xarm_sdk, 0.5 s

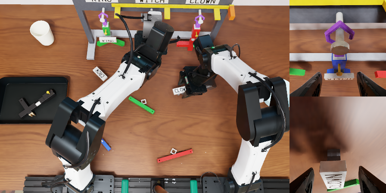R 346 -96 36, -10 39 -91, -97 -23 1, 52. L 486 26 195, 84 -2 -54, -2 -100 0, 44. Camera 10 43 892, 34 1 -94, 1 -100 0
right.set_servo_cartesian([345.9, -96.0, 35.8, 179.3, 24.1, -77.0])
right.set_gripper_position(483)
left.set_servo_cartesian([486.5, 25.8, 194.9, 179.8, -57.6, -0.9])
left.set_gripper_position(411)

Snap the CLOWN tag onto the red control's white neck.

right.set_gripper_position(46)
left.set_servo_cartesian([486.5, 25.9, 194.9, 179.8, -57.6, -0.9])
left.set_gripper_position(415)
